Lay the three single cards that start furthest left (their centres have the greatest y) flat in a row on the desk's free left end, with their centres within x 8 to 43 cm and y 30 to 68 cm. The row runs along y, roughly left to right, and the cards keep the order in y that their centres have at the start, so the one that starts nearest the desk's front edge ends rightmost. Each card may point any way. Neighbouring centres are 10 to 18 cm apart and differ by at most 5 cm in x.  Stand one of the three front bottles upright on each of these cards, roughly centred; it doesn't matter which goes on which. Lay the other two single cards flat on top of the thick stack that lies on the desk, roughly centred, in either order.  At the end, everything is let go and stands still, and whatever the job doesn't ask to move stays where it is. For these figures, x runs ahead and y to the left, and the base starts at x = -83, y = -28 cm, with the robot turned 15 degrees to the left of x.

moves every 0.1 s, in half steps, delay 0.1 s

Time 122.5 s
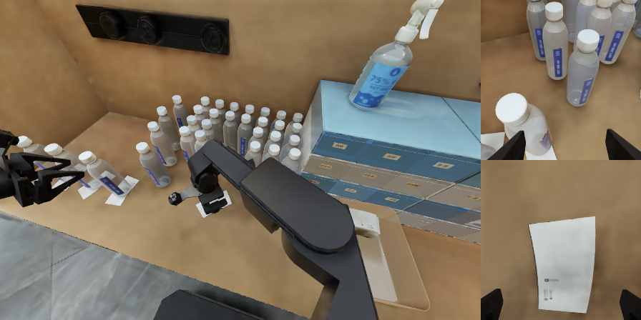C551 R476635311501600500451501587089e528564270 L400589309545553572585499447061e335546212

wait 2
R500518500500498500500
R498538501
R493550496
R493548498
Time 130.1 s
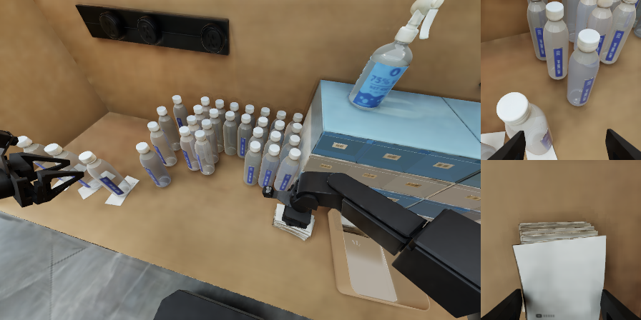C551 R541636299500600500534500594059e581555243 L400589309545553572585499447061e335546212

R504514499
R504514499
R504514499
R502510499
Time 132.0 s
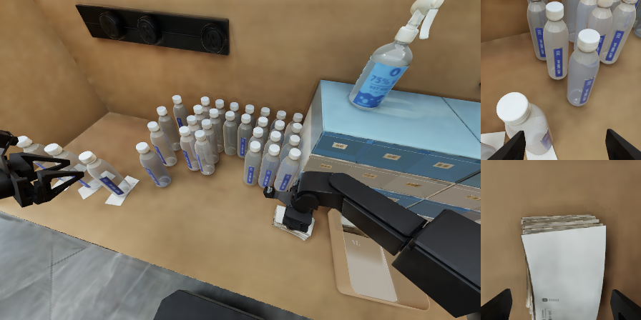C551 R543632298501600498539502592075e583553241 L400589308545553572585499447061e335546212

R520430459504520501500
R515438455501518502500
R511436456501516502500
R512436458502518499500
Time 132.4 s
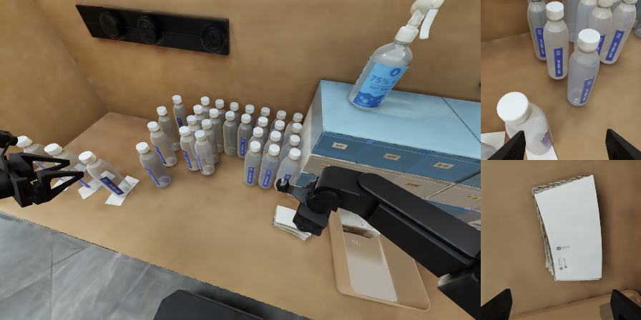C551 R548620291500600498554501584075e588546231 L400589308545553572585499447061e335546212

R515436455502520499500e518452442
R514438453502518501500e515452440
R509460471502508499500
R500484484
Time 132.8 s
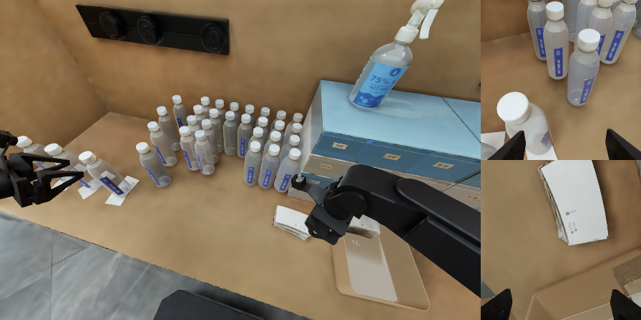C551 R551609285500600501566500576075e591540223 L400589308545553572585499447061e335546212

R496498491
R494498491
R492498492
R494498491
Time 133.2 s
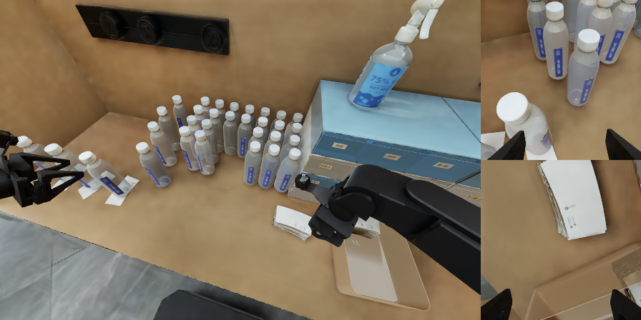C551 R551609285500600500565500576075e592539221 L400589308545553572585499447061e335546212

R495498495
R498496499
hold
hold
hold
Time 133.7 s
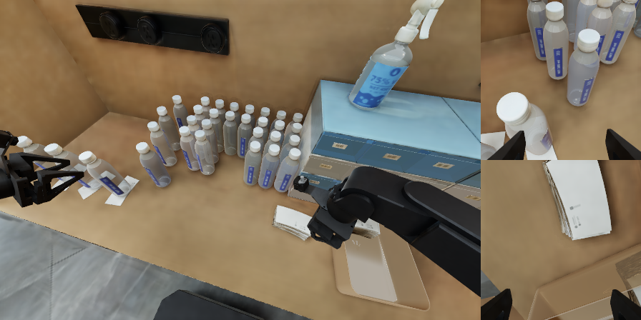C551 R551609284500600499565501576075e591539221 L400589308545553572585499447061e335546212

hold
hold
hold
hold
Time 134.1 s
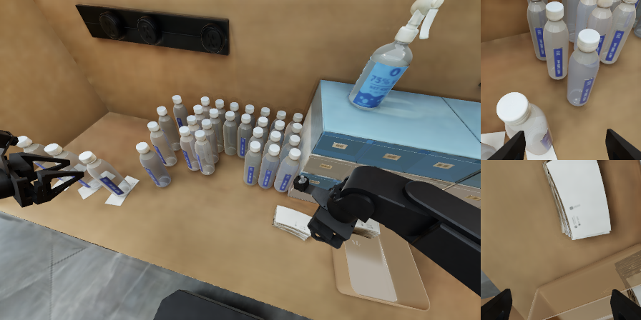C551 R551609284500600499565501576075e591539221 L400589308545553572585499447061e335546212

hold
hold
hold
hold
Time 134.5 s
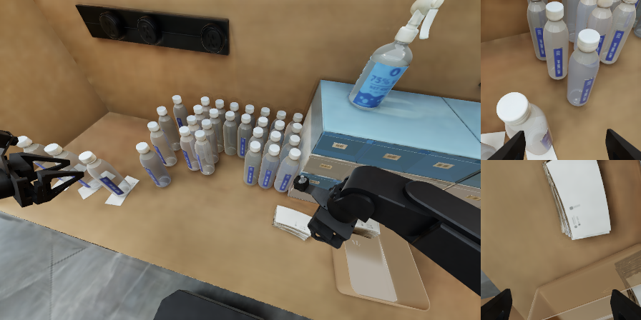C551 R551609284500600499565501576075e591539221 L400589308545553572585499447061e335546212

hold
hold
hold
hold
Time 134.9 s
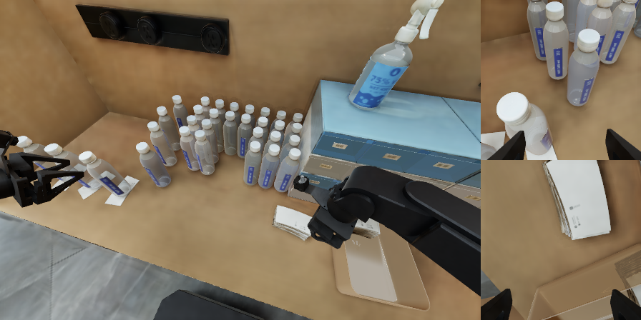C551 R551609284500600499565501576075e591539221 L400589308545553572585499447061e335546212

done
